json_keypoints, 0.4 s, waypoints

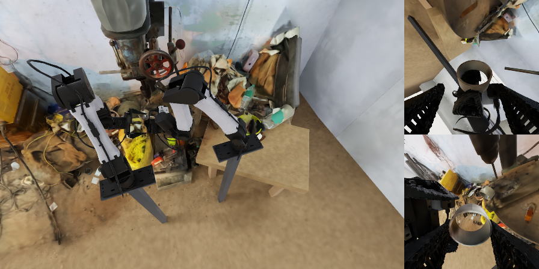R 286 96 451, 77 50 -40, 24 -80 -56, 62. L 283 129 463, -2 -91 -42, 71 -31 64, 93. Camera -341 49 1240, 51 -18 -84, -33 -94 0
{"right": {"points": [193.6, 35.1, 499.0, 275.9, 128.4, 474.1, 295.3, 62.8, 428.3]}, "left": {"points": [285.2, 238.6, 512.7, 322.6, 112.0, 498.9, 242.6, 146.9, 426.8]}}

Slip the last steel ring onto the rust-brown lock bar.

{"right": {"points": [193.6, 35.1, 499.0, 280.7, 112.2, 462.8, 290.5, 79.0, 439.6]}, "left": {"points": [291.5, 215.9, 499.8, 333.9, 90.5, 489.0, 254.5, 121.9, 413.5]}}
